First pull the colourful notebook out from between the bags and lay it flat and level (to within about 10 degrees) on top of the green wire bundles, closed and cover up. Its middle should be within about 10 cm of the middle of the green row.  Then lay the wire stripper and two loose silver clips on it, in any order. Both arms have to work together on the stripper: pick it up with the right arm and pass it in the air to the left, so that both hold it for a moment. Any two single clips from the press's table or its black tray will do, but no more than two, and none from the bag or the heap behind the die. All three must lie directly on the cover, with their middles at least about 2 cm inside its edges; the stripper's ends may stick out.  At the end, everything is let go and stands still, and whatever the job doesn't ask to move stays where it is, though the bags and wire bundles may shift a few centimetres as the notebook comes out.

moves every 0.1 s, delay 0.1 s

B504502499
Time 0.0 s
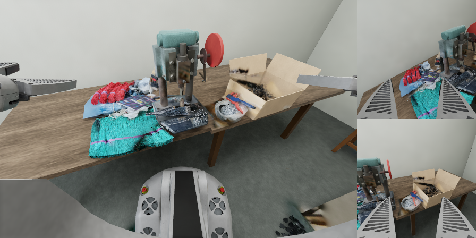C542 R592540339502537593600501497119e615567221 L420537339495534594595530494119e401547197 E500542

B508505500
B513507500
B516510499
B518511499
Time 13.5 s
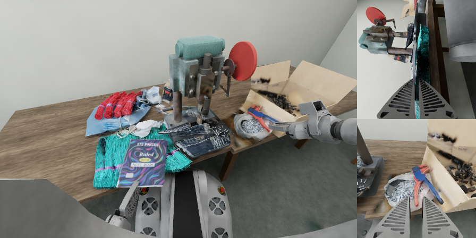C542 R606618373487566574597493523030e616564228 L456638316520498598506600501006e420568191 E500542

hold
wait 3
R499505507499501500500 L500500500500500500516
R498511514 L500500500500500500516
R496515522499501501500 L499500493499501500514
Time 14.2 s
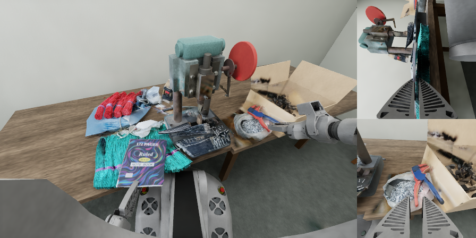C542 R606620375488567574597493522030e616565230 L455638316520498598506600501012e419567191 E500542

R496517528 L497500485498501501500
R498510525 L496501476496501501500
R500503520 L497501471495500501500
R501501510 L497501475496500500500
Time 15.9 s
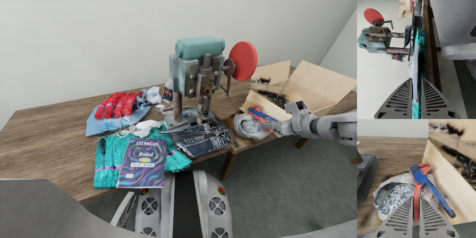C542 R605627385488567573597493522012e616567240 L453639305520504598505600495020e418559184 E500542

hold
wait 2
R500492496 L500493500496501498519
R500483494 L500485500492502496519
R496470486501497500490 L502469500485504491511
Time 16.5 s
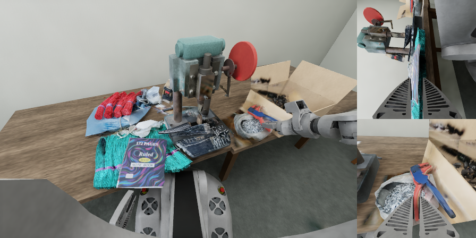C542 R605625384488568573597494522012e616566240 L453637305521507598506599491032e416555183 E500542

R491466476501494499490 L504458501479505487500
R474482458499485498490 L511454507475506484500
R460500445498477497490 L516459514474507484500
R456508440499474497490 L521466527474507484500
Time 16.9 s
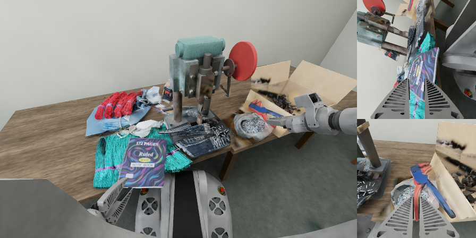C542 R599613374479567571593491535012e619560232 L452622310529532590522590461037e406535178 E500542

R455508439499474497490 L524472537474507484500
R452506443499475497490 L522476548475506484500e475538532
R448504448499475497490 L523477555476506484500e468561555
R442502458500477497490 L520475562476506484500e459565585
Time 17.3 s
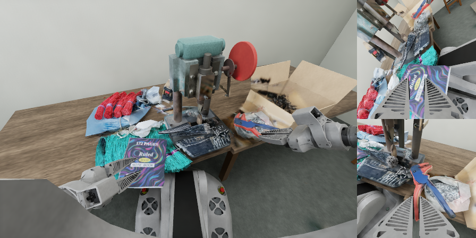C542 R580615352459569559574488566012e619553218 L459614323545555570536561429037e395534189 E500542

R438501466501478497490 L519473564478506486500
R433500477501479497490e513483517 L511476559481505489500
R431500484500480497490e516483531 L508479553483504490500
R428500492500483498490 L502483541490502494500
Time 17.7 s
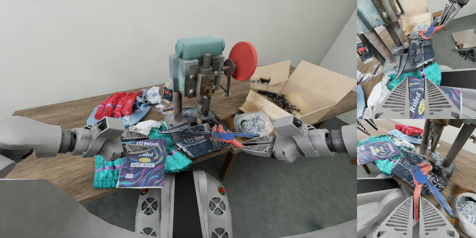C542 R556616340447571546552486584012e622547220 L468607342563563545539525411037e382552223 E500542

R429497500501485498490 L498487529495501497500e491492542
R431495506502485497490 L499494513e495493520
R431494508503485497490 L497499506
R431493510503485497490
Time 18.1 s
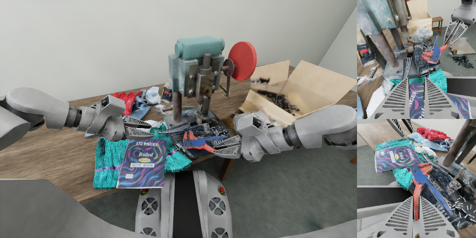C542 R528619337440573532535488593012e627542240 L468603351567563539538517409037e378551240 E500542

R423485520505485498490e466577573
R403479525506482498490e447592589
R378474524507477499490e430590609
R366469522507474499490e422574619
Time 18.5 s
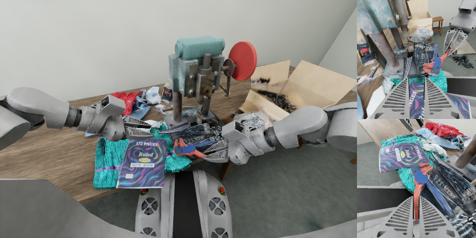C542 R520625336441576527530490595012e623552252 L468603351567563539538516409037e378551240 E500542

R363466519508473499490e418554622
R382465517509476498490e429531608
R411467515509481498490e444512585
R450471516508489499490e467500550
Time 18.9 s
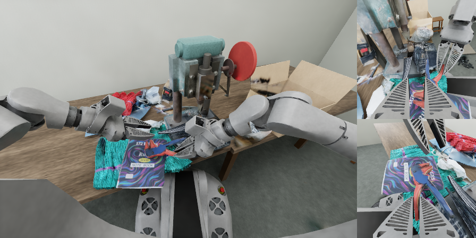C542 R488622338437576515510488599012e607570275 L468603351567563539538516409037e378551240 E500542

R483481514505497501490
R497494506
R499497502
R499497502
